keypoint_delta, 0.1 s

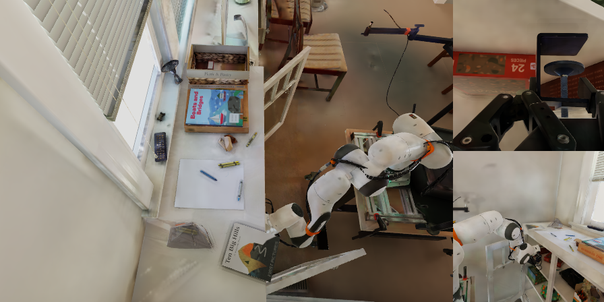R 74 1322 173, -71 62 -32, 42 2 -91, 49. Camera 1024, 0 89 46, 100 -1 0

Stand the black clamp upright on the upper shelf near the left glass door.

R472527486518500460484497533
